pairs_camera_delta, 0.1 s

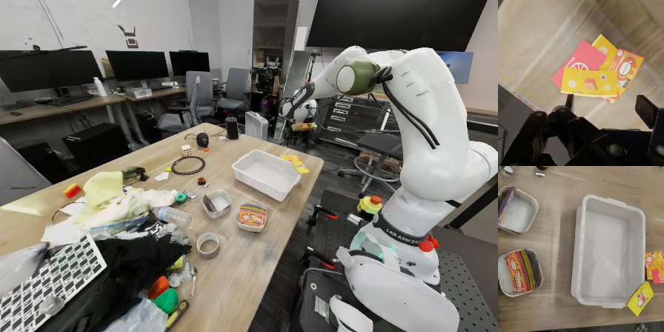R 296 -148 1117, -1 80 60, -99 8 -13, 74. Camera 657, 3 -81 -59

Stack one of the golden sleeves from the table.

position x=-8 y=+2 z=+0 rotation rx=-1.0 ry=-0.5 rz=+0.8 grip=-1
